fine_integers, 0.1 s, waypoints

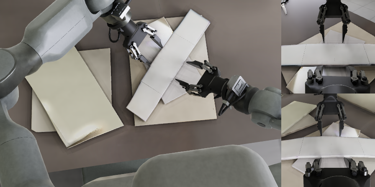R 355 -142 35, 52 58 -64, 75 -66 1, 63. L 419 -67 32, -47 -53 -71, -75 66 0, 63. Camera 117 22 1250, 15 -2 -99, -14 -99 0
35520,-14246,3475,-23370,-10593,-11092,6301,41882,-6665,3200,9806,-21827,4044,6307

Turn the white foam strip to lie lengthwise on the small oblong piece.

35923,-13569,2892,-23504,-10536,-10935,6196,41063,-7490,2883,9879,-21850,4064,6240
